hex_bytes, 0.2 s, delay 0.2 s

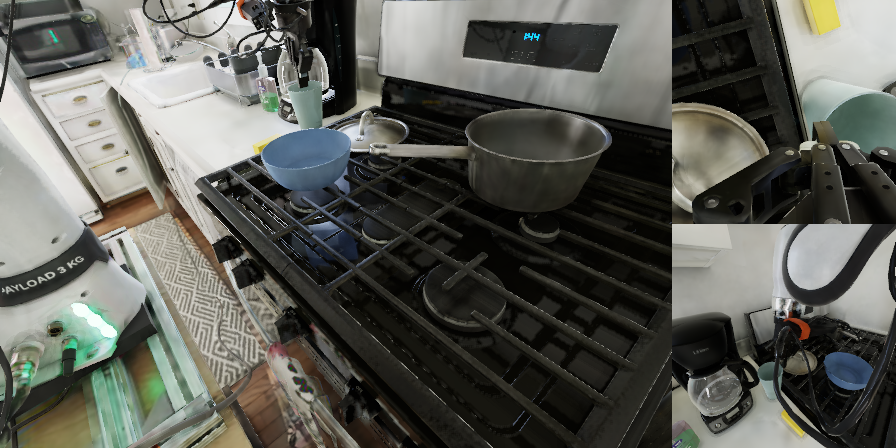R -105 217 829, -5 99 12, -39 -13 91, 1. Camera 371, -7 62 78, 99 12 0

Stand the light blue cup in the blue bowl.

7E17FD7F37F77FA805846
